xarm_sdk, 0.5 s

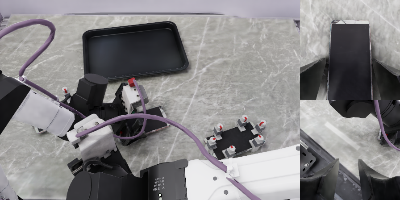R 92 111 163, 67 54 -51, 63 -78 0, 37. L 288 33 19, 31 -81 -50, -93 -36 -1, 86. Camera -116 2 711, 57 0 -82, 0 -100 0
right.set_servo_cartesian([92.5, 110.8, 162.6, -179.9, -59.7, 38.9])
right.set_gripper_position(361)
left.set_servo_cartesian([287.8, 33.2, 19.0, -179.4, -60.0, -69.5])
left.set_gripper_position(844)

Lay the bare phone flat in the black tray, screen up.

right.set_gripper_position(353)
left.set_servo_cartesian([283.9, 34.3, 16.8, -181.2, -59.1, -67.9])
left.set_gripper_position(590)
